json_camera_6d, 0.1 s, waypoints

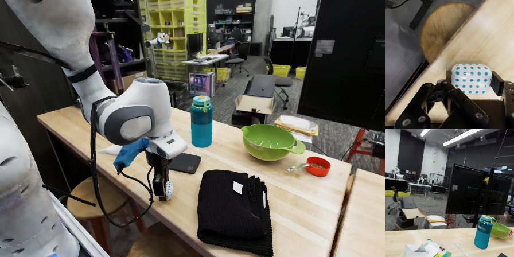R -88 191 634, 3 89 46, 1 -46 89, 65. Camera 478, -2 -89 -46
{"arm": {"position": [-0.088, 0.191, 0.634], "rotation": [-0.999, 0.022, 0.026, 0.012, -0.465, 0.885], "gripper": 0.065}}

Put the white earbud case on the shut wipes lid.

{"arm": {"position": [-0.088, 0.194, 0.635], "rotation": [-1.000, 0.017, 0.014, 0.004, -0.462, 0.887], "gripper": 0.021}}
